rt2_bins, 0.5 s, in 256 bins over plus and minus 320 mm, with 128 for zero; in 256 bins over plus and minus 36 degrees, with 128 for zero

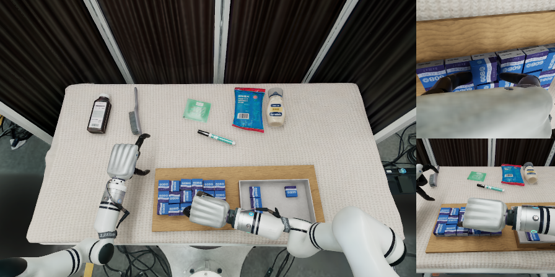R 316 25 48, 25 26 -93, -3 96 26, 38, tips -3 95 121, -14 130 140, -19 78 87, -34 80 74, -52 78 70. L 480 196 90, 41 -56 -72, 85 -4 52, 105, tips 9 67 142, 20 161 140, 24 79 86, 38 78 74, 53 77 64. Camera 198 -2 873, 40 0 -92, 1 -100 0

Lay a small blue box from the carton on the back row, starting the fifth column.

0 130 121 138 126 128 128 140 128 128 128 128 128 128 128 128 128 128 128 128 128 128 128 128 128 128 128 128 128 0 128 128 128 128 128 128 128 128 128 128 128 128 128 128 128
